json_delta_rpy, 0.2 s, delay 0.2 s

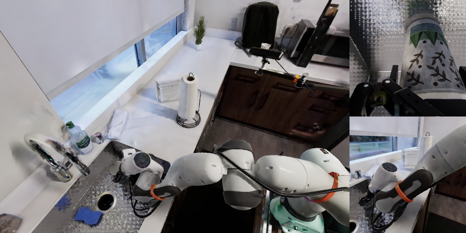R 856 192 -94, 58 1 -81, -2 100 0, 82. Camera 375 446 805, 31 -63 -71, -89 -45 0

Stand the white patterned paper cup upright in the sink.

{"arm": {"position": {"x": -15.0, "y": 0.0, "z": 22.1}, "rotation": {"roll": 0.1, "pitch": 0.0, "yaw": 0.2}, "grip": 1.00}}
